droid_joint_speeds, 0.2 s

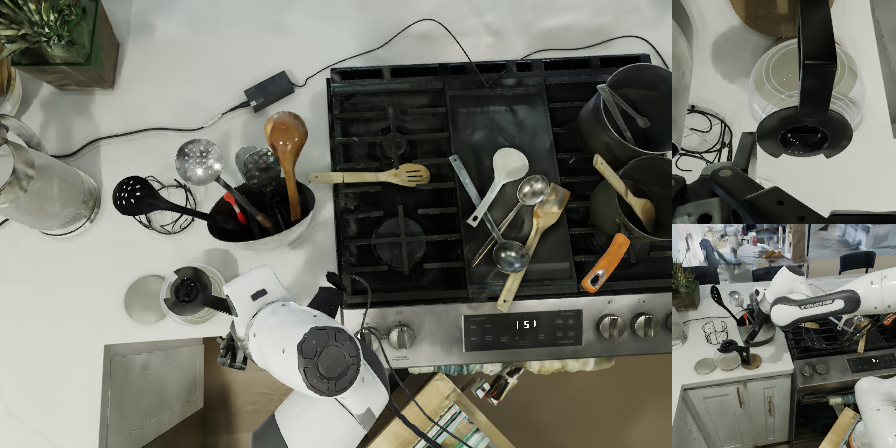R joints -138 28 137 -138 -4 145 -29, 550 7 196, 45 25 -86, -49 87 0, 85. Camera 422 -114 942, 16 -15 -98, -69 -73 0

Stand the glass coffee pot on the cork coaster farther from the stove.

done
